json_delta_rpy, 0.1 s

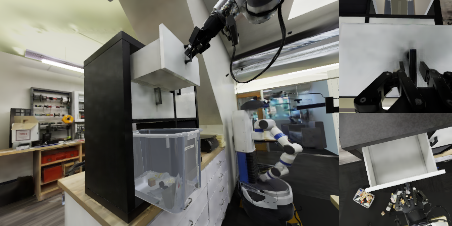R 589 22 674, 83 -1 -56, 0 100 -1, 35. Camera 382 513 379, 56 -82 7, -82 -57 -6

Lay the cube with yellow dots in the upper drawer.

{"arm": {"position": {"x": -11.4, "y": -0.4, "z": -1.1}, "rotation": {"roll": -0.1, "pitch": -0.3, "yaw": -0.4}}}
